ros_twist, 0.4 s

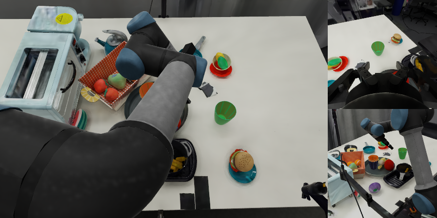R 601 -217 157, -31 -58 -75, -90 42 5, 85. Camera 197 -115 811, 46 0 -89, 0 -100 0

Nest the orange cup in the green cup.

twist: {linear: {x: 0.052, y: 0.223, z: -0.038}, angular: {x: 0.47, y: -0.18, z: 0.17}}
gripper: {position: 0.085}
